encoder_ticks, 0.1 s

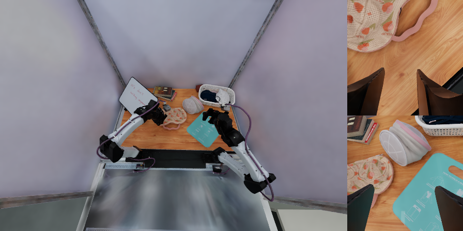R joints 30 38 50 -32 24 27, 246 -228 292, 95 7 -32, -2 -96 -29, 84. L joints -32 74 67 -50 10 16, 245 127 191, 35 -44 -83, -78 -63 0, 40. Camera -172 14 967, 51 2 -86, 2 -100 -1
2390,2481,2615,1682,2319,2352,84,1684,2890,2809,1480,2165,2234,40

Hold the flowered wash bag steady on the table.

2390,2481,2615,1682,2319,2352,84,1637,2974,2849,1477,2175,2302,40
